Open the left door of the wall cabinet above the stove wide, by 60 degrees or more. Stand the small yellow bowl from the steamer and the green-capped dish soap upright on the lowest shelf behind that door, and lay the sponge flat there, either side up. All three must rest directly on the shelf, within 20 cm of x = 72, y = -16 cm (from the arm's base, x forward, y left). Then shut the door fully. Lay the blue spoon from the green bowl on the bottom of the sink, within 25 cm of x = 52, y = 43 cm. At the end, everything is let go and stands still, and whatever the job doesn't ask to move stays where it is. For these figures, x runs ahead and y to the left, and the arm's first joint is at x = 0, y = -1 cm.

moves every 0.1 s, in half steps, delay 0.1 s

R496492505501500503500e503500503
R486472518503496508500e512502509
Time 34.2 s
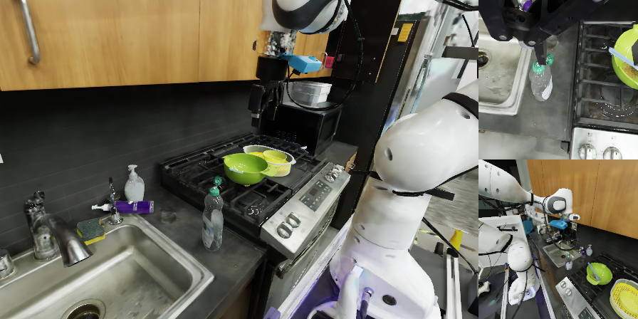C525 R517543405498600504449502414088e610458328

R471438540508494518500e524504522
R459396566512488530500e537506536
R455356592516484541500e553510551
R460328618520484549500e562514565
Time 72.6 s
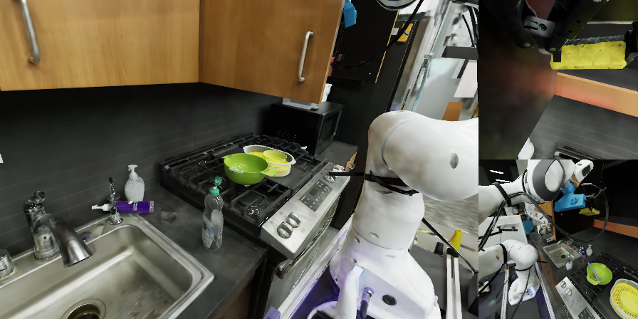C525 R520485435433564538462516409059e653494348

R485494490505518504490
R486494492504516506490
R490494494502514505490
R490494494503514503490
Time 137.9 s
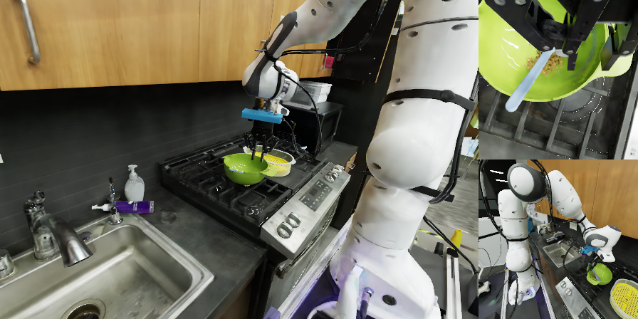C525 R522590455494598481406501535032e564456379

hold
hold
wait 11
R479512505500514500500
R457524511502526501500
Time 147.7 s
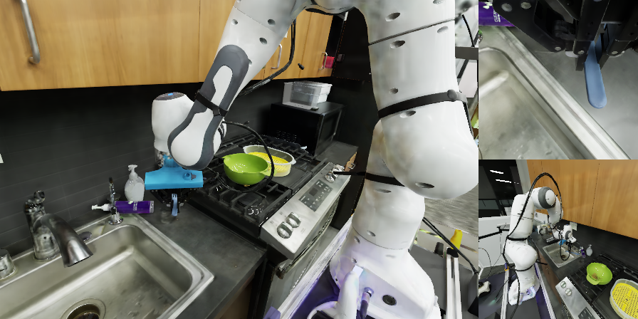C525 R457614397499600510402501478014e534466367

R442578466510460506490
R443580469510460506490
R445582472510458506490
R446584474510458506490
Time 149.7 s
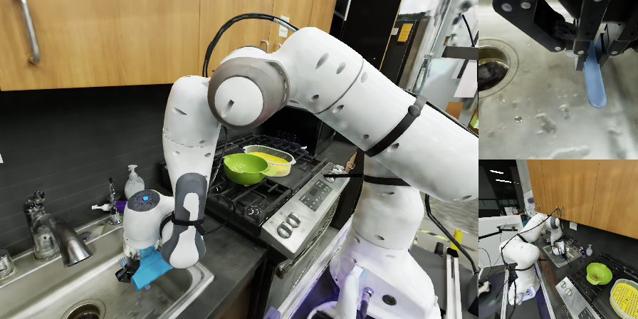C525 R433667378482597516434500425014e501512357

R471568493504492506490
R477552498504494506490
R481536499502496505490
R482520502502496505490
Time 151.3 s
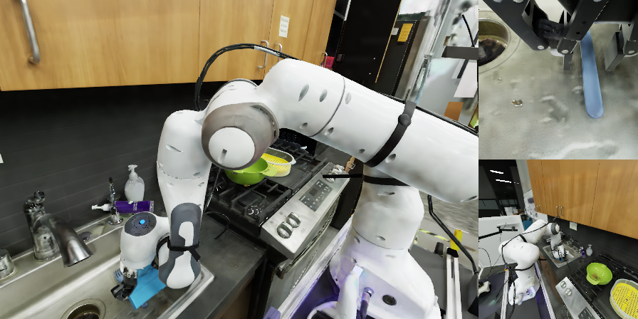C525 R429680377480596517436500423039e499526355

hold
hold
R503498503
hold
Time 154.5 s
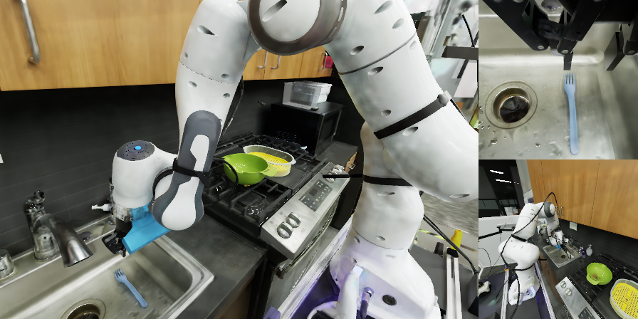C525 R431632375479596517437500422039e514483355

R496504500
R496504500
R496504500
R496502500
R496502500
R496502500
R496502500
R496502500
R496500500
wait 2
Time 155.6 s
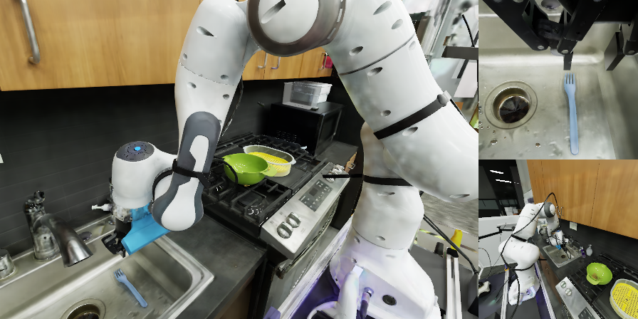C525 R431633375479596517437500423039e514484355

hold
hold
hold
hold
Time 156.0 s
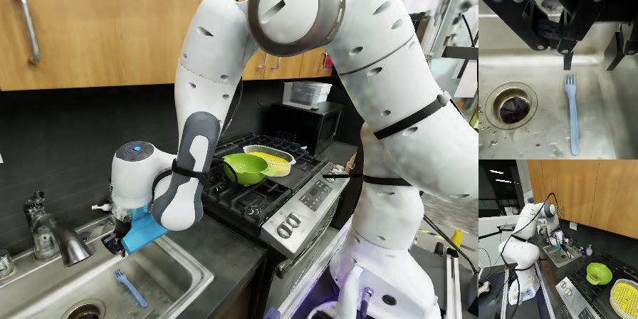C525 R431633375479596517437500423039e514484355

done
